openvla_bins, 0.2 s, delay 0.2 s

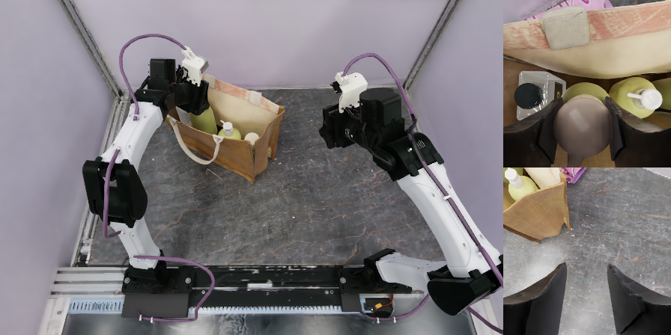R 196 -100 785, -36 -42 83, 90 -38 20, 43. L -158 -206 982, 46 -30 84, 83 49 -28, 47. Camera 979, -2 -50 -87

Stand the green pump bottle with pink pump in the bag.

128 128 128 128 128 128 129 129 130 138 125 126 128 4
